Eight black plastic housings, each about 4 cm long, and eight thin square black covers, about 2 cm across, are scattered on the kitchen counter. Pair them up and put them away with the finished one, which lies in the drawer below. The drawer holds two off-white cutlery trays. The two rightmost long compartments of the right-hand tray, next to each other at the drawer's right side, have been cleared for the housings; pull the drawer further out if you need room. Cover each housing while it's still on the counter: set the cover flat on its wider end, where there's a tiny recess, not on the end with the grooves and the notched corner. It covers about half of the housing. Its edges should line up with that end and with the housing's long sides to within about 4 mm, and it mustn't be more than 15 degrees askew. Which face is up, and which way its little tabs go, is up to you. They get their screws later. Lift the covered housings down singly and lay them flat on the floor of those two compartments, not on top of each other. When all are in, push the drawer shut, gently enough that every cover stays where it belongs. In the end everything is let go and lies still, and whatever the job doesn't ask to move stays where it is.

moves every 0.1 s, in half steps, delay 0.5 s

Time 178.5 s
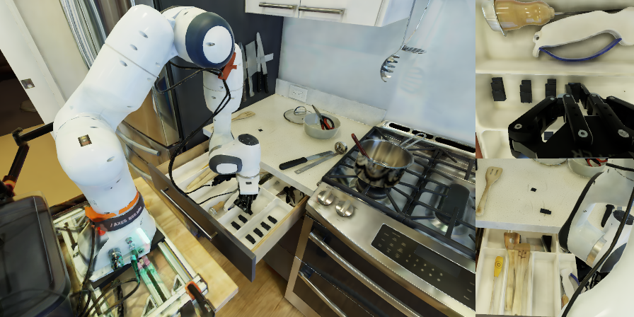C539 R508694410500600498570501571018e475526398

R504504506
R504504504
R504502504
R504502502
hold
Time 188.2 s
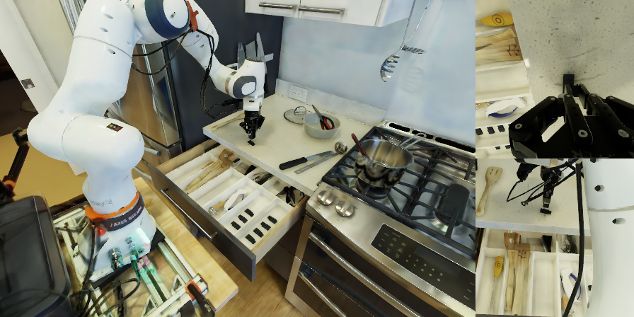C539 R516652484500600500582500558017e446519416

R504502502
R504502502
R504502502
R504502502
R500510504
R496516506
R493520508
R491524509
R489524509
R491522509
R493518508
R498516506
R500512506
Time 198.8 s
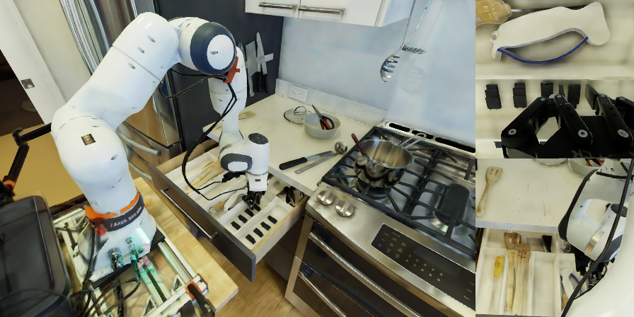C539 R516697418499600500571500570038e475531402

R500482500
R500466500
R498424498
R494384498
R483338485
R470304476
R449304434
R431318397
R419362368
R416400358
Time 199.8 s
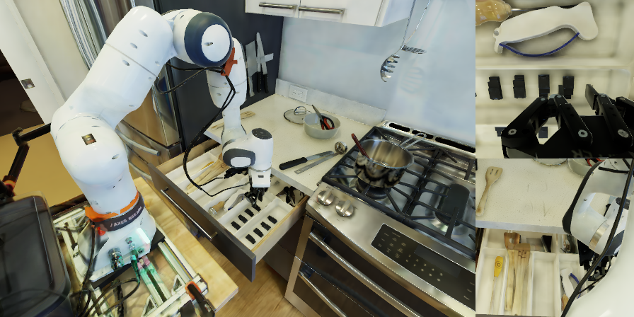C539 R519689418499600501571500570038e471525400

R426436386
R440458419
R459474459
R475484484
R488490497
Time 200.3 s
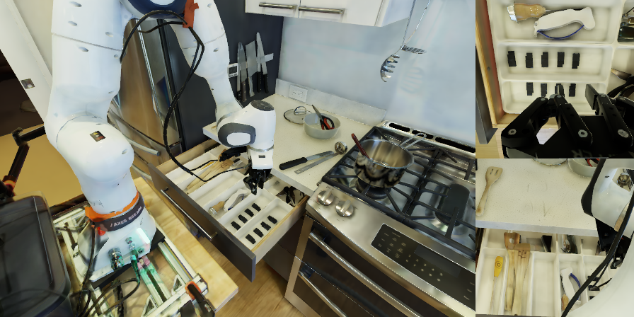C539 R516660404500600500571500571038e454502389

R494492500
R496494500
R496494500
R498494500
R500494500
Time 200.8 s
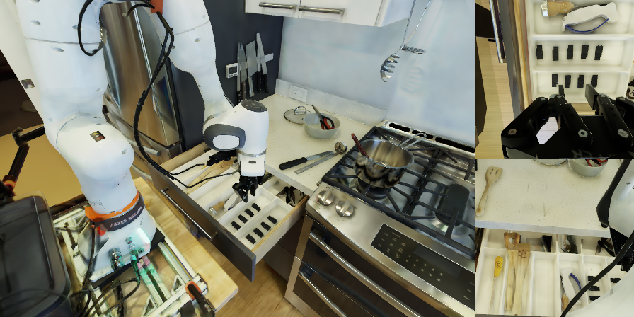C539 R508654391498600500572502570038e447495378

R502496500
hold
hold
hold
hold
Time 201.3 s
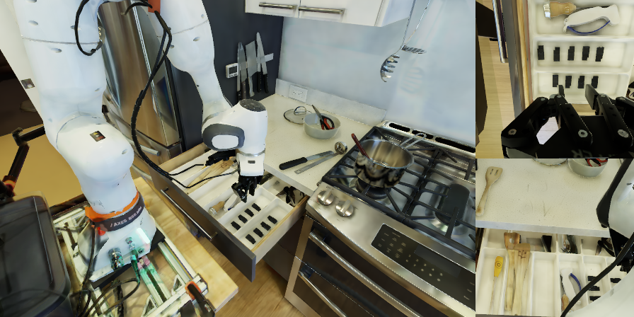C539 R507653391498600500570502571038e446494377

hold
hold
hold
R493504485498490500490
R486508473498480500490
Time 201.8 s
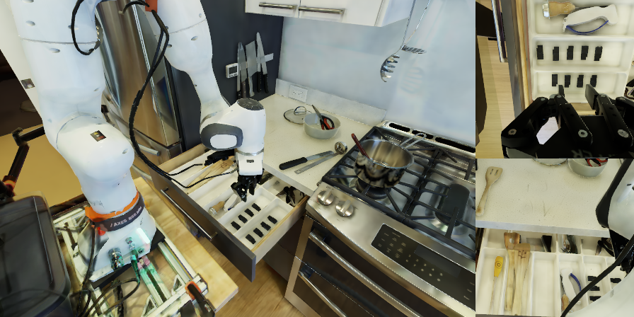C539 R507653391499600500571500571038e446494376

R468514446500450500492
R455518423500422500500
R450518410502402500500
R448514410502392500500
R450510416504388500500
R451508422504386500500
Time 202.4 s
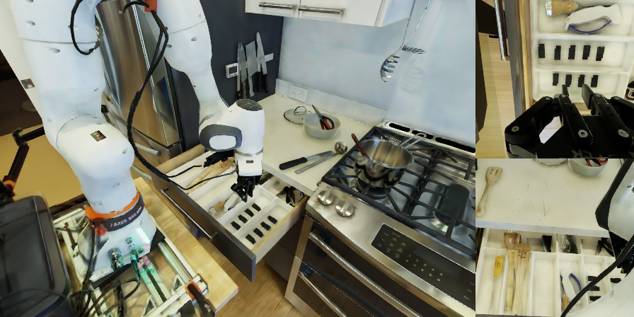C539 R506653389500600499567501574027e446494376

R453508424504384500500
R454508420504384500500
R455524423504388500500
R457540423502390500500
R470568446502416500500
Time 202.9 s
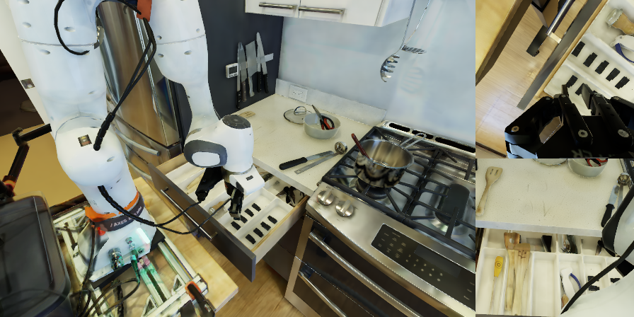C539 R496658372500600498505502600027e449494369

R480592470502440502500
R492592495502466502500
R503584510502480504500
R519566517504490502500
R529550520504492502500
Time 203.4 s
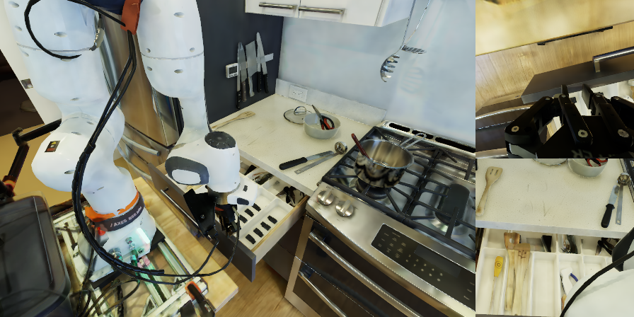C539 R489661359501600499445502584027e453495361

R534532525502494500500
R536522527
R542516535
R543512539
R556512554
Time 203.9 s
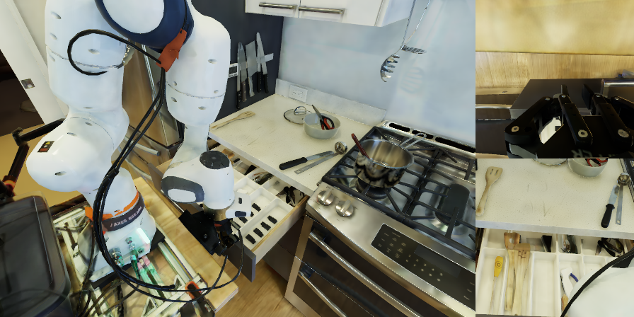C539 R486672357500600499431501573027e469504358

R579512574
R598510591
R613508606
R622506615
R622506615504498496500
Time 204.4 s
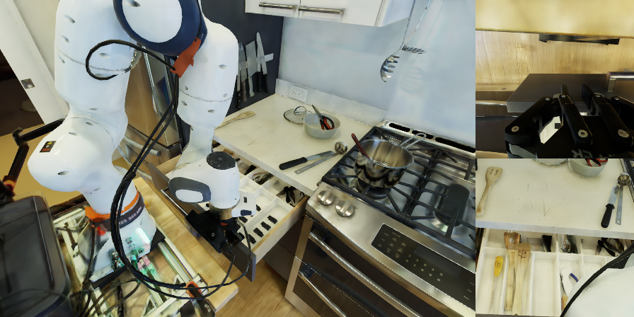C539 R489674359500600498430501571028e472507360

R620506613
R616506609
R611506606
R609508602
R607508602
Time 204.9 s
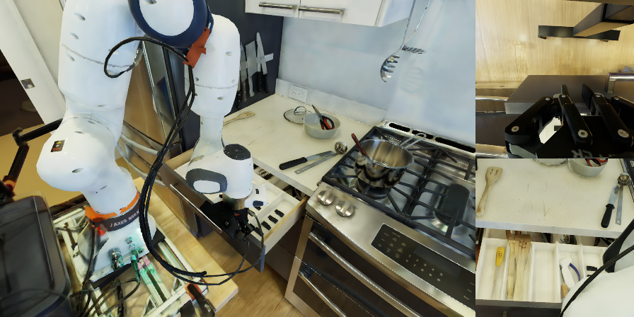C539 R500675370499600497430501571028e471507369

R607508602
R609508604
R609508604
R607508602
R605508600
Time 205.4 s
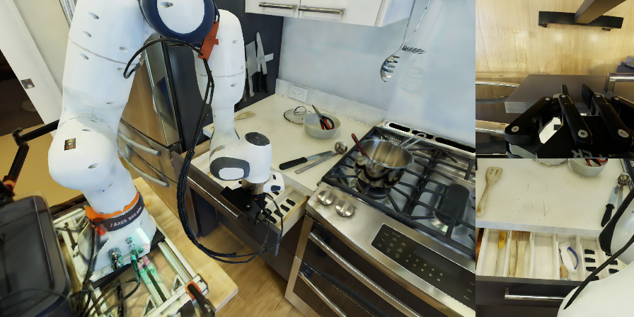C539 R513675383500600498429501571028e471509378

R598508593
R588508585
R579508574
R569508565
R560508556
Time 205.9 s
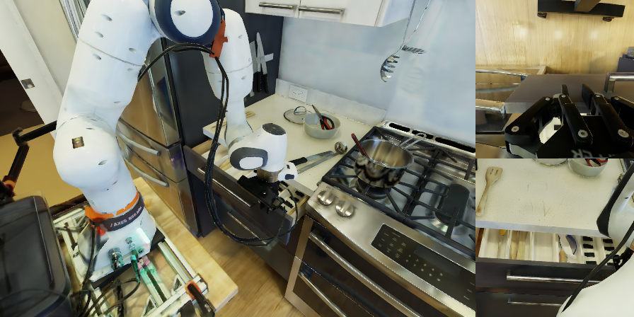C539 R526675395499600498430501571028e471513385

R553508550
R547508545
R543508541
R541508539
R539508537
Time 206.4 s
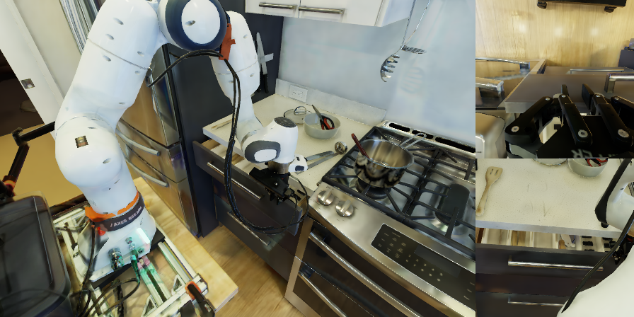C539 R536675405500600498430501571028e473517389

R536508535
R534508531
R530508528
R530508528
R528506526
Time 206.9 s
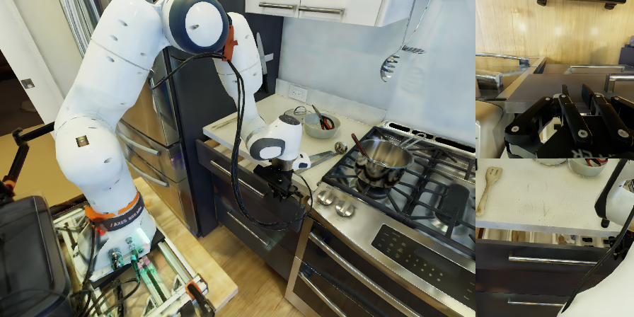C539 R539675408500600498430501571028e474518390

R526506526
R524504524
R523504522
R521504522
R517504517
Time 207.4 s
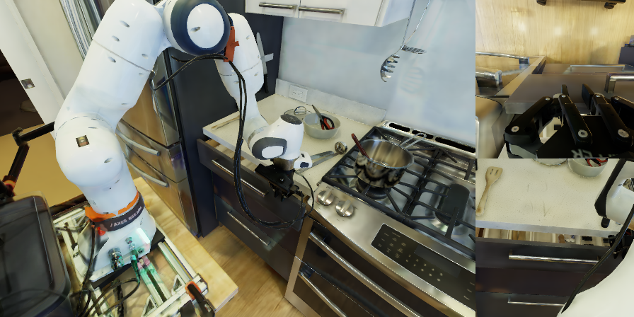C539 R540675409500600498430501571028e474519391

R515504515
R513504513
R511502513
R509502511
R505502508
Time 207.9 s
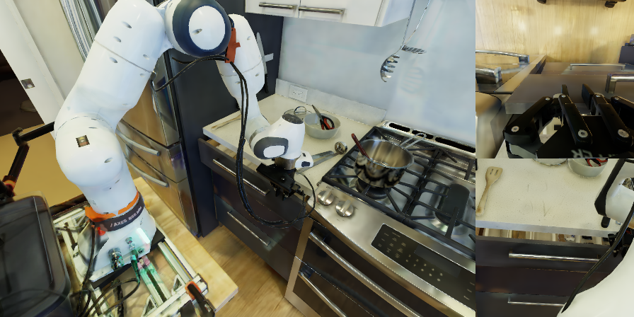C539 R541676411500600499429501571028e475520391

R502500506
hold
hold
hold
hold
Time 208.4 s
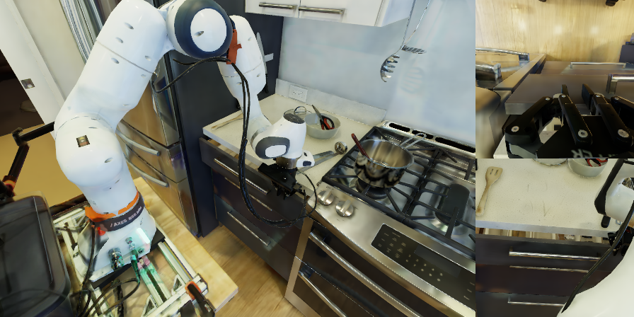C539 R543676412500600499429501571028e475521392

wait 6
R484500505502502500500
R467498508504502498500
R437498517508500495500
R408494521511500491500
R384488520513500485500
R369480509515500485500
R370486493515500485500
R379496479513500485500
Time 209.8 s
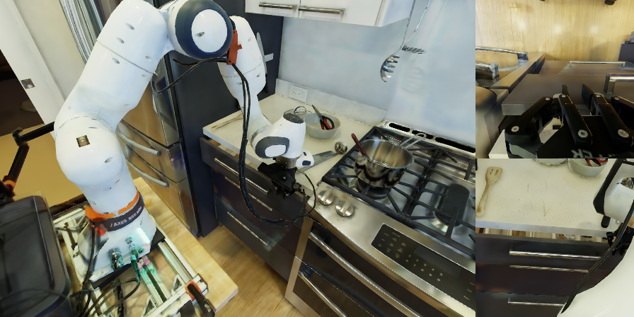C539 R542677414500600500430500571028e475521392

R414522464513500485500
R445546456511498487500
R475548460507498488500
R494546470505496492500
R503528484504496494500
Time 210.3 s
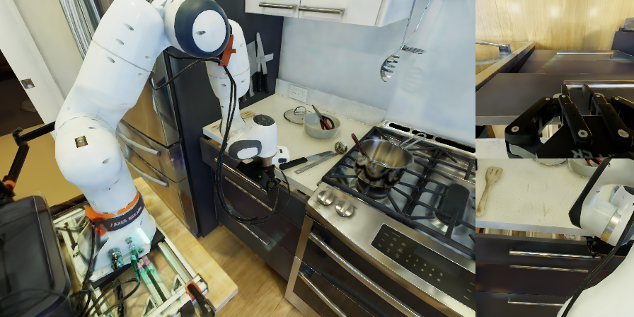C539 R526678425510599510430500571028e474519392

R512512501504494494500
R518502505502494494500
R518498505502494494500
R523496510503494492500
R531494516505494490500
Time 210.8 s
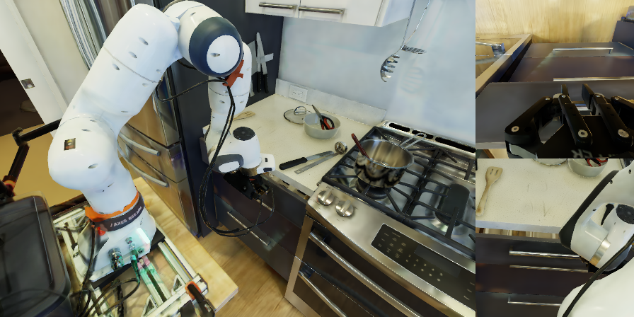C539 R519685423518597517432500573028e481525386

R538494523505494490500
R544494529507494488500
R550492534507496488500
R552492536507496488500
R552492536507496488500
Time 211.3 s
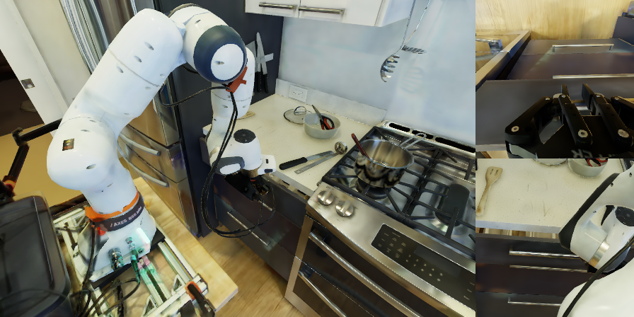C539 R521685425519596519431499573028e482527386

R550492536507496488500
R548492532505496490500
R544492529503496490500
R540492525503496492500
R536492523501496492500
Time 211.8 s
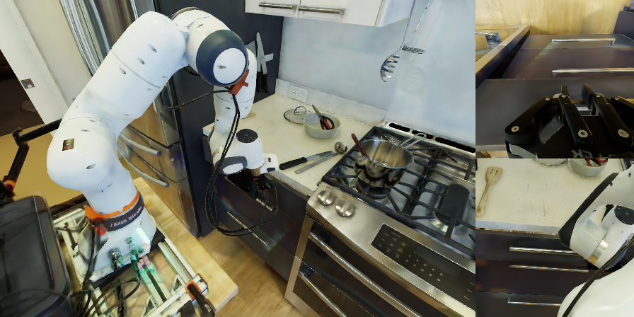C539 R524686429520596521431499572028e483529386

R533492518500496494500
R531492516498496494500
R529492514498496496500
R527492514498496496500
R527492514
